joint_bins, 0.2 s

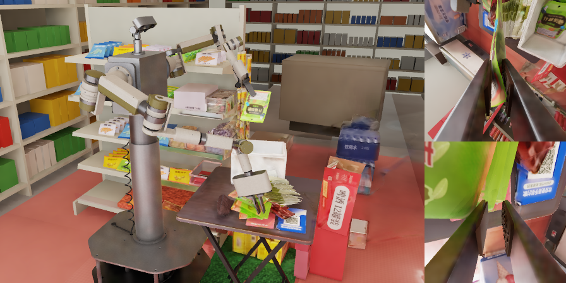R joints -19 74 -49 66 58 -50, 684 -236 68, 35 0 -94, 94 0 35, 15. L joints 162 -40 111 -81 -59 -92, 529 175 464, 61 -40 -69, -19 77 -61, 10. Camera 990 -1678 909, -32 88 -34, 94 34 0

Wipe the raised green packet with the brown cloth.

128 127 127 128 128 128 43 128 128 128 128 128 128 15
